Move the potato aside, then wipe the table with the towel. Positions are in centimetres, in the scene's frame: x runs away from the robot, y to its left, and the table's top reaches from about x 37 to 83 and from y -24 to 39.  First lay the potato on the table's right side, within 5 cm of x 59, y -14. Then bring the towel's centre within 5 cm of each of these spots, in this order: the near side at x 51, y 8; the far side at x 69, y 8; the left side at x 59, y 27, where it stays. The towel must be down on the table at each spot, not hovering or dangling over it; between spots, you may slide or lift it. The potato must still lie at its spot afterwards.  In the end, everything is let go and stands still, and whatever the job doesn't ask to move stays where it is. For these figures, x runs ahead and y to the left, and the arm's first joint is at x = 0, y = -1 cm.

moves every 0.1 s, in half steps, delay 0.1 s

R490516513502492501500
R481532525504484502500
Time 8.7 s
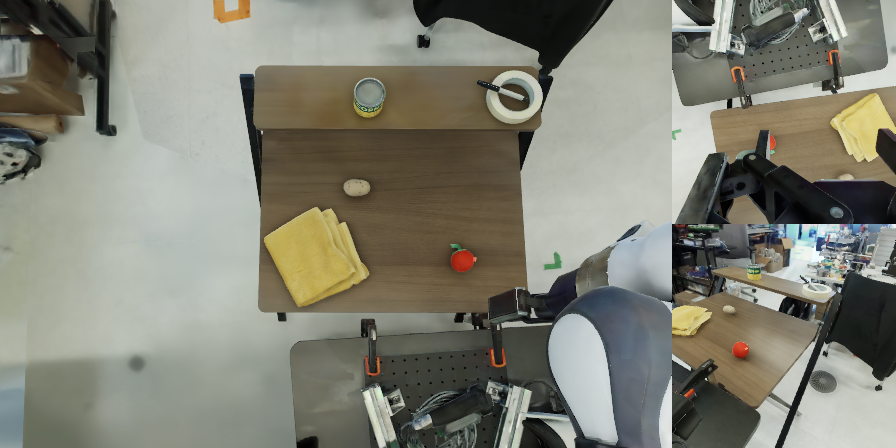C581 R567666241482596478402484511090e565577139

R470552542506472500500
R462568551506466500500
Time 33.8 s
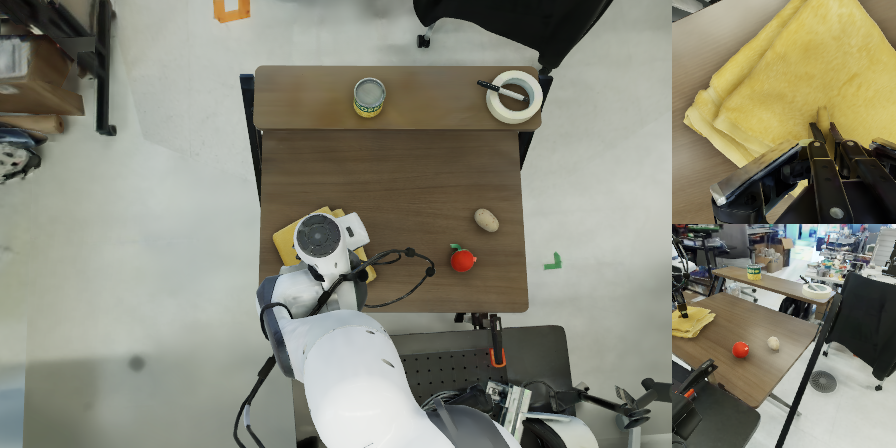C581 R498767274500600500406500535009e522614203

R588484491500512500492
R576484490500512500492
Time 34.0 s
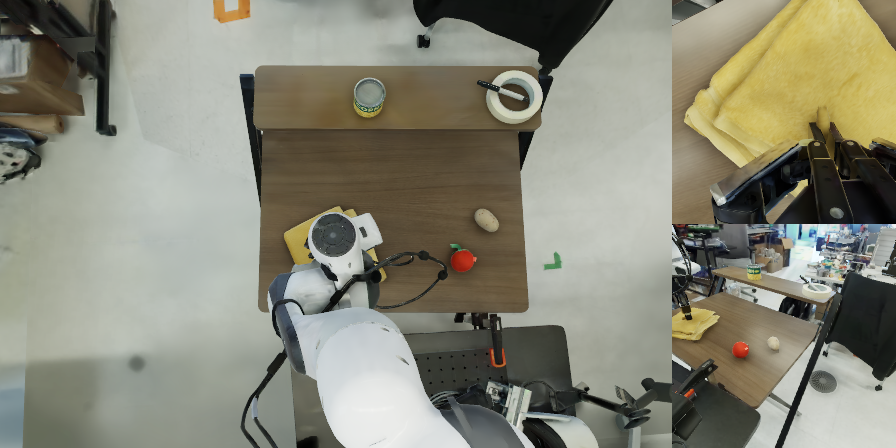C581 R504767274500600500407500537009e524613203

R582484490499512502492
R588482491499514502492
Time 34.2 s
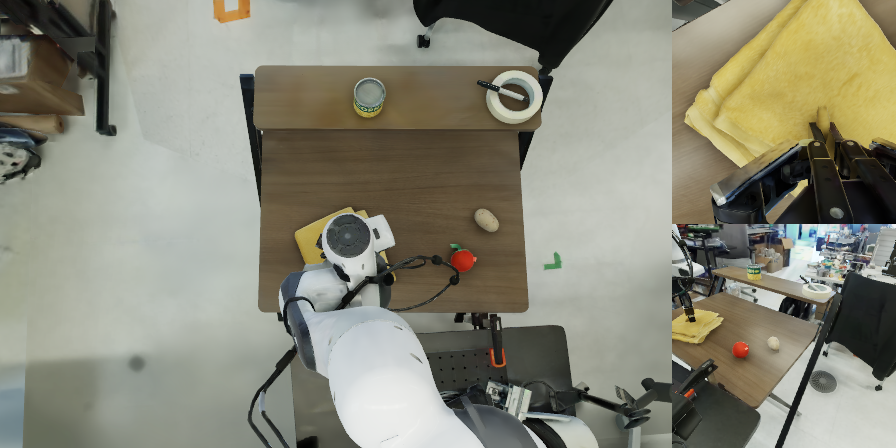C581 R510767273501600500408501540009e526612204

R576484490501512503492
R582484490501512503492
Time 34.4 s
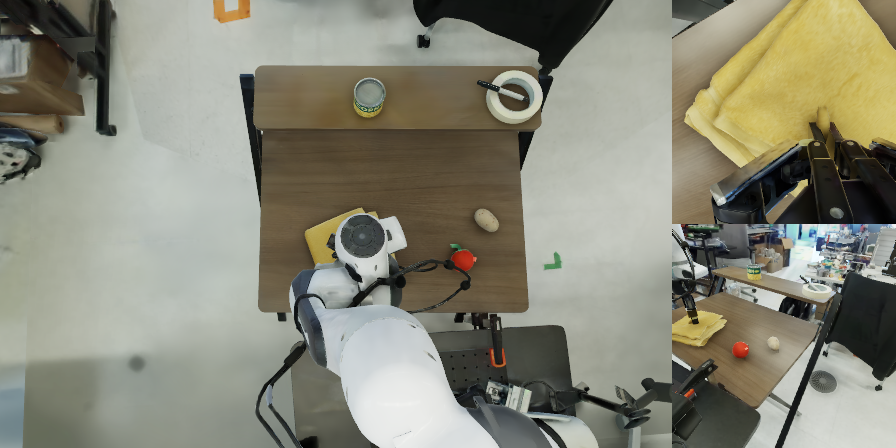C581 R516767273500600500410501543009e528612204

R586484490501514503492
R571484490499512502492
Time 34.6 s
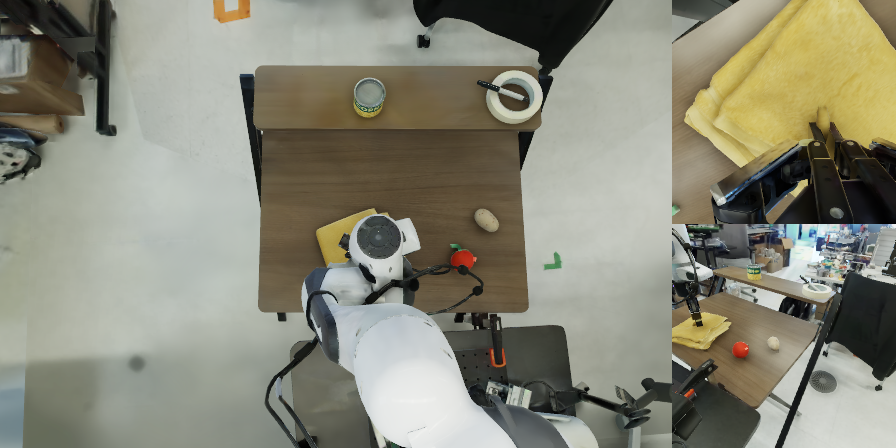C581 R522767273501600500411500546009e531611205

R577484491499512502492
R581484492501514503492
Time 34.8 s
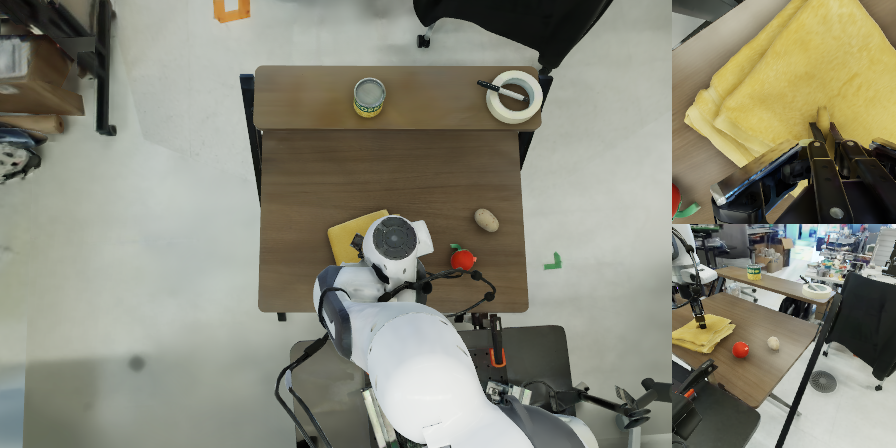C581 R528767272501600500413501549009e533610206

R575486492501512503492
R566488493501510503492
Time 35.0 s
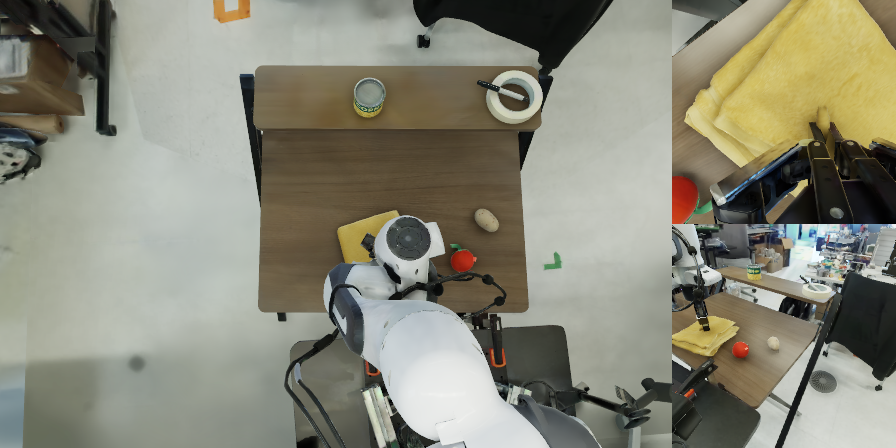C581 R534767272501600500415501552009e536609206

R539492512501506503492
R516496530
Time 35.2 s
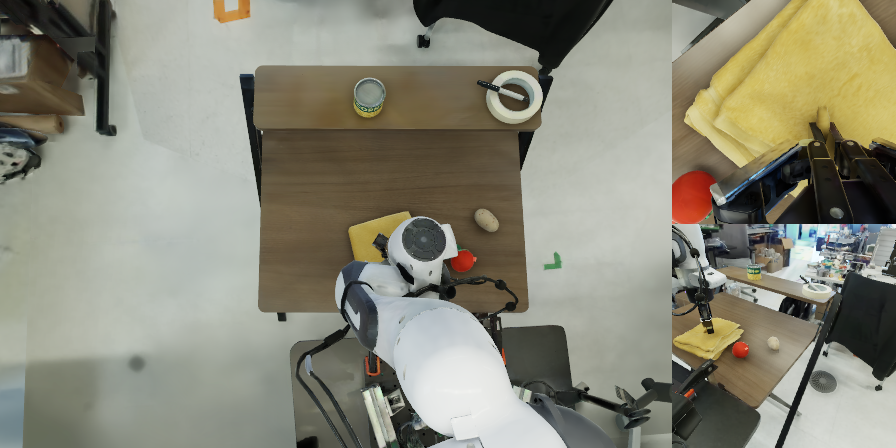C581 R539767272501600500416501554009e538609207

R500500558
R491506585
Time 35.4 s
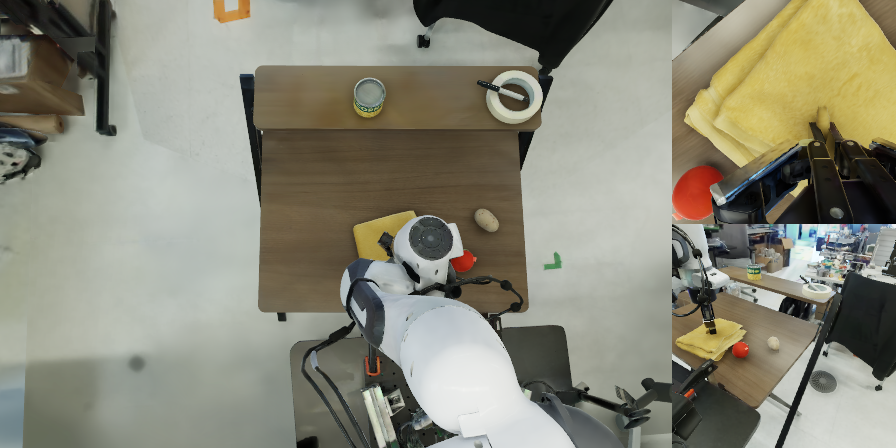C581 R541767273501600500416500555009e539609208

R491510579
R496514589
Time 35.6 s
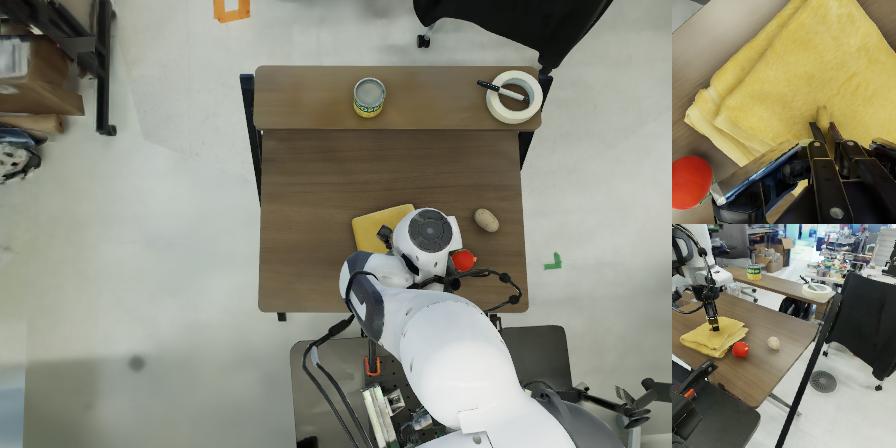C581 R539767278500600501416499555009e539610209

R501516593
R504516586
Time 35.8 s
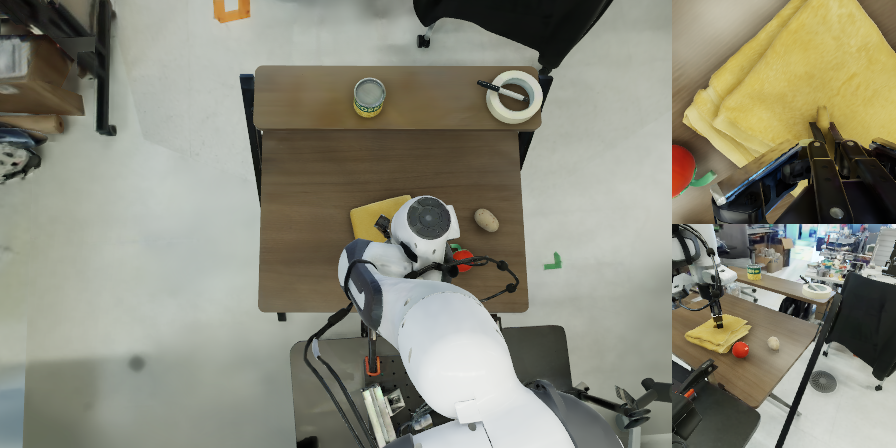C581 R538767283499600502416498555009e539613210

R502516594
R505516599
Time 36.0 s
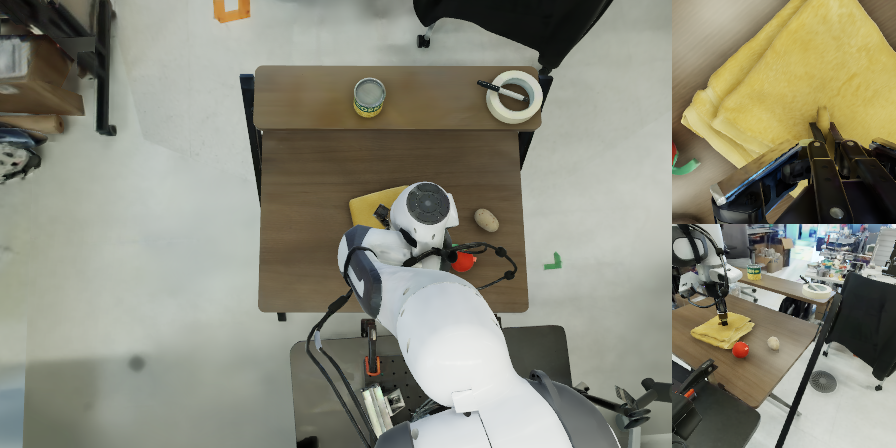C581 R538767289498600502416498555009e539616212

R505514588
R506516596
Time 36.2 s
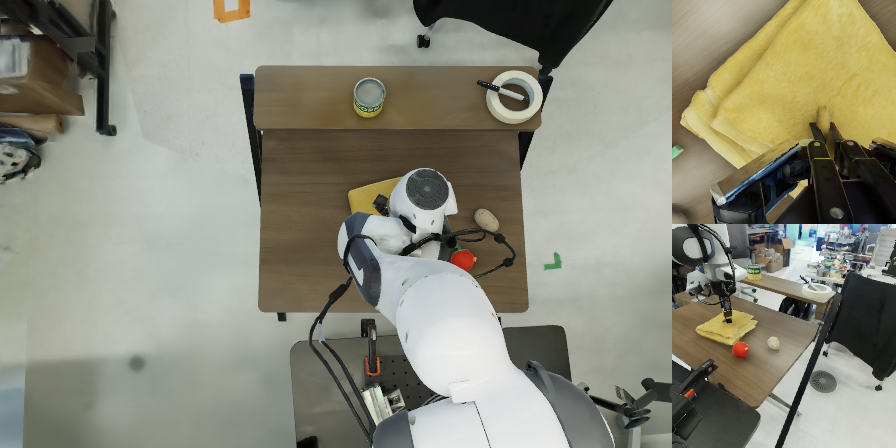C581 R537768295498600502416497554009e539619214

R506516600496502494492
R507516589496504494492
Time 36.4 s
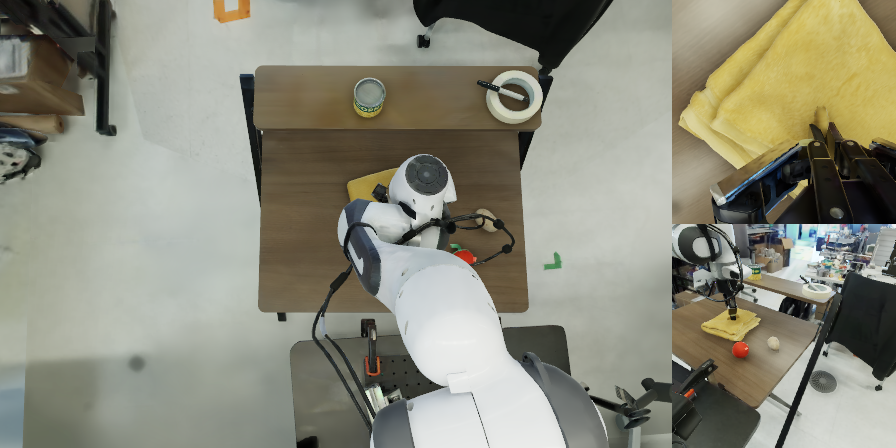C581 R537768301498600501416497554009e539622216

R506516596498504495492
R506516600498504495492
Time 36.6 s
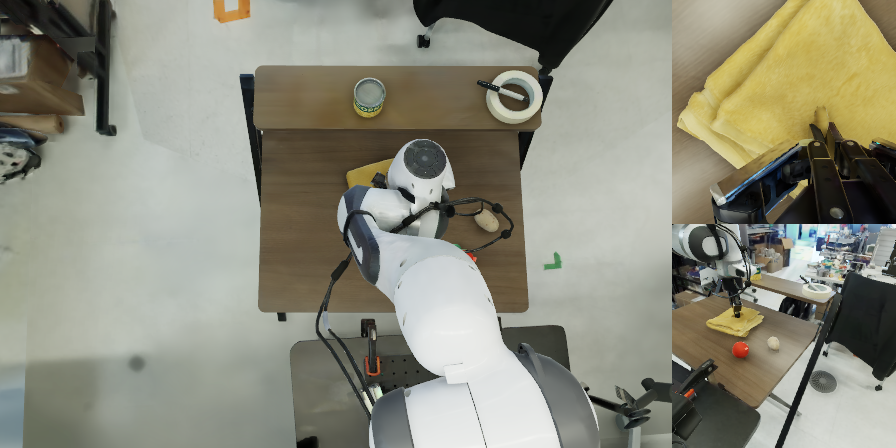C581 R536768307498600501416497554009e539626218

R508514581498504495492
R511512574498504495492
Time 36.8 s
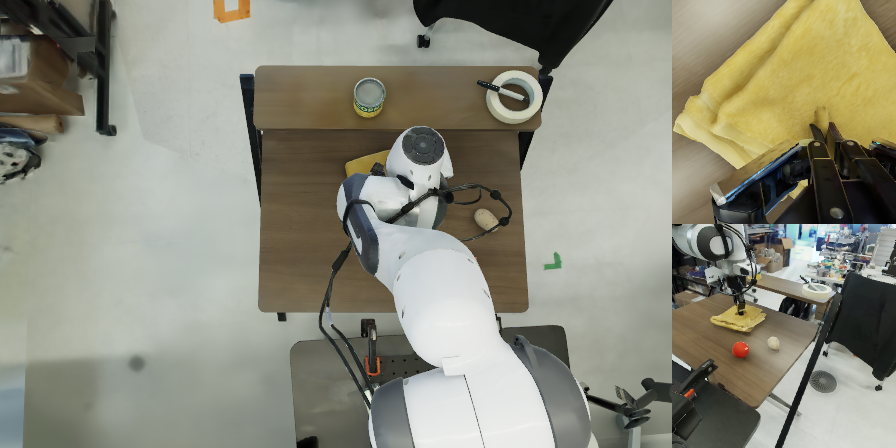C581 R536768313497600501416497553009e539629219

R511508563496506494492
R499502539496506494492
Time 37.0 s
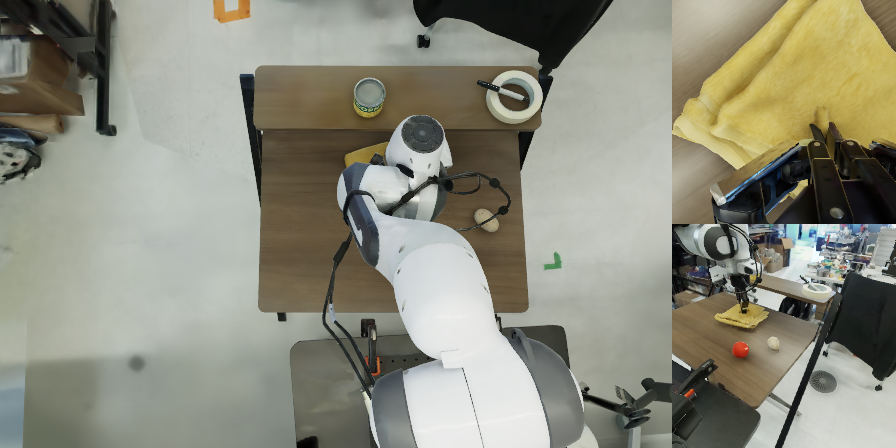C581 R535768317497600501416497553009e540633221

R485498515496506494492
R464494487498504495492
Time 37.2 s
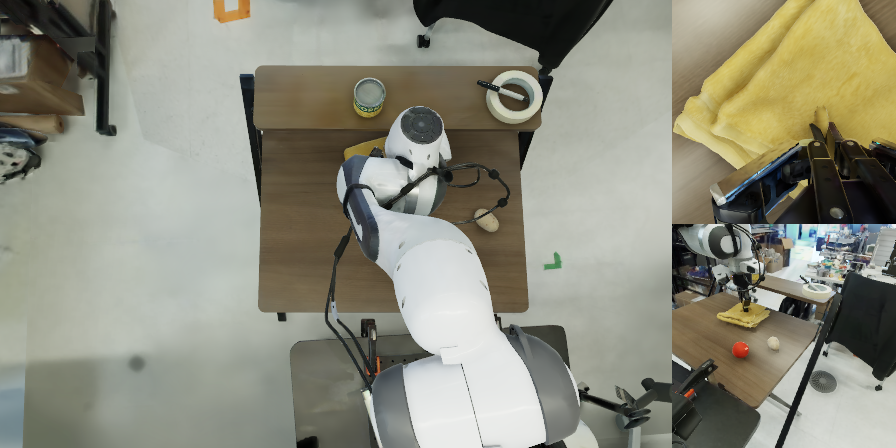C581 R535768320497600501416497554009e540635222

R442490467496504494492
R451490467496504494492
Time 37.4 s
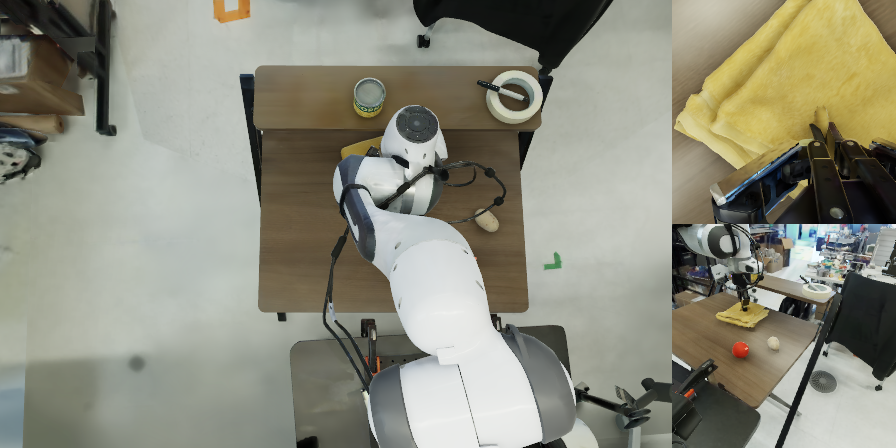C581 R532768320497600501416497554009e539636221

R445488456498504495492
R446486447498506495492
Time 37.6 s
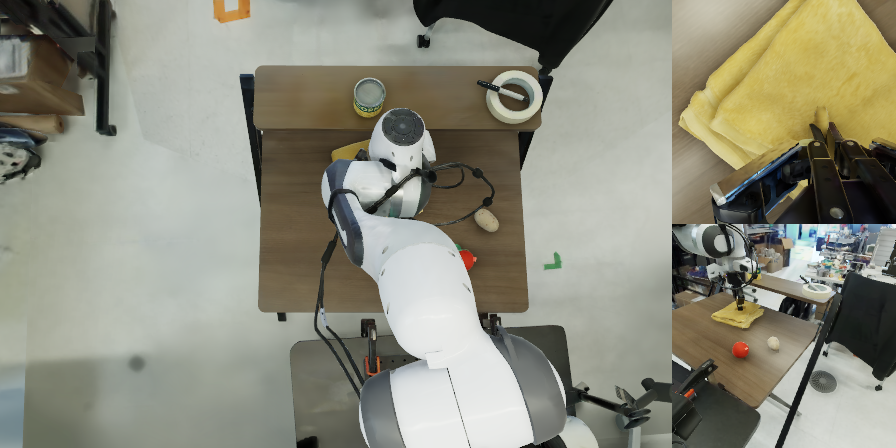C581 R526768318497600501415497553009e536635220

R460484451499506493492
R451484445499506493492
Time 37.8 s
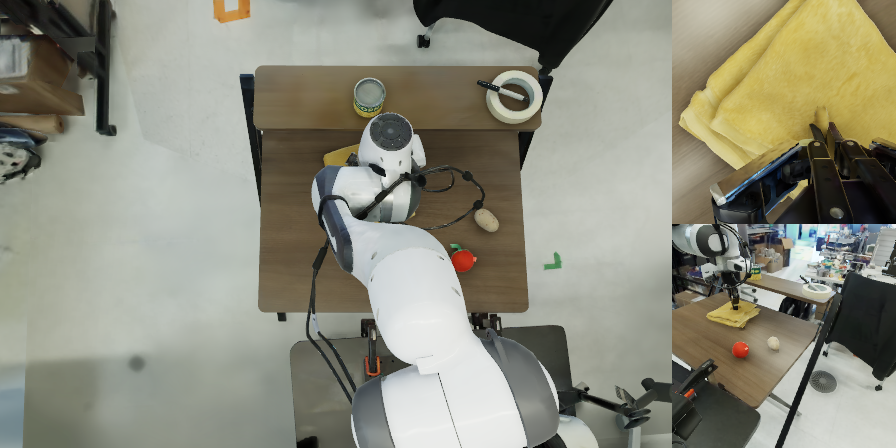C581 R522768315497600500416497553009e534634219

R446484443498506495492
R458484450500504496492
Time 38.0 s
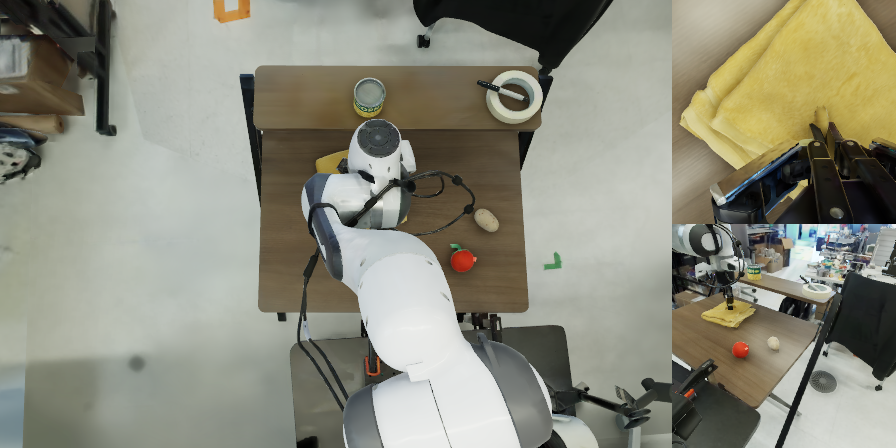C581 R517768312498600500416498554009e531633218

R452484448500504496492
R447484446500506496492
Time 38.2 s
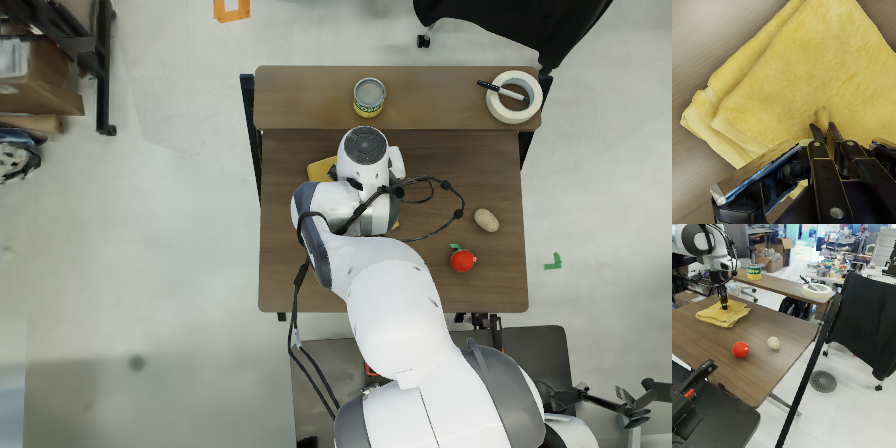C581 R512768309498600500415498553009e529631216

R456484454500506496492
R447484450500506496492
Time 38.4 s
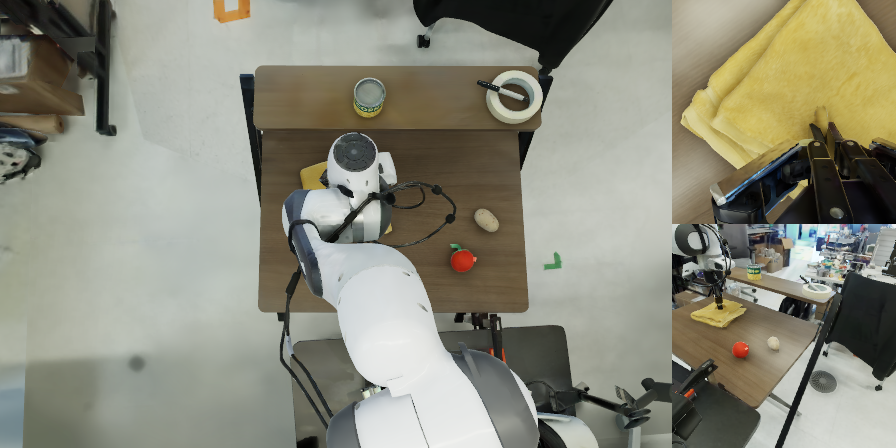C581 R508768306498600500416498553009e527630215

R447484450500504496492
R454484455502504496492
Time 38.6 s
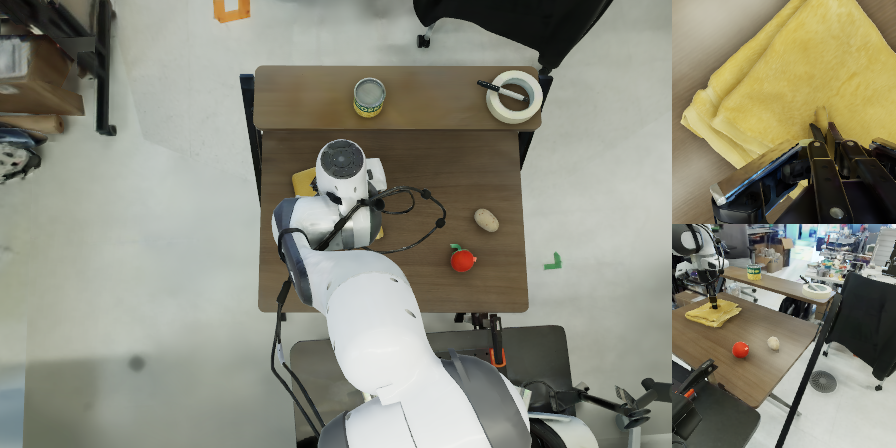C581 R503768303498600500416499554009e525629213

R459486457502504496492
R466486462502506496492
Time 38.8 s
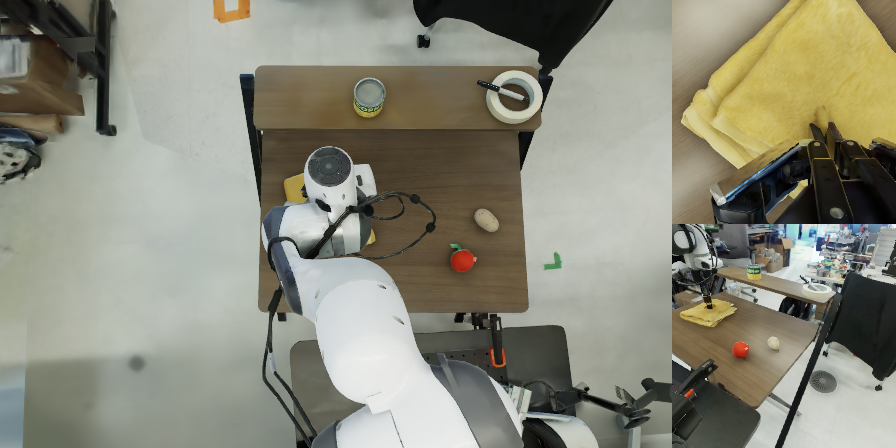C581 R498768300498600500415499553009e523628212

R472488467500506496492
R479488472500506496492
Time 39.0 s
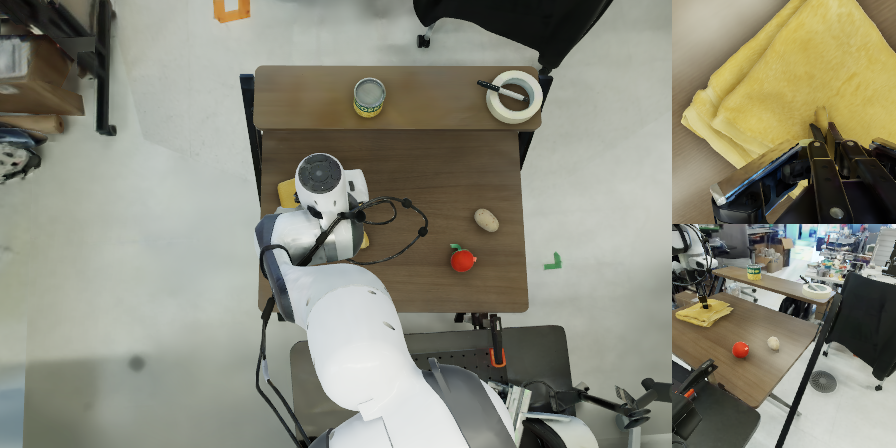C581 R495768298498600500415499553009e521628210

R484488476502506496492
R494486482
